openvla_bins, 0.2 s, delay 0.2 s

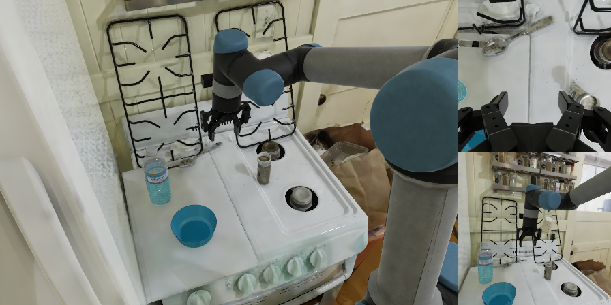R -14 -54 961, -6 67 74, 93 -23 28, 64. Camera 815, 0 -73 -68

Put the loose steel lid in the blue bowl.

156 140 135 132 128 128 193
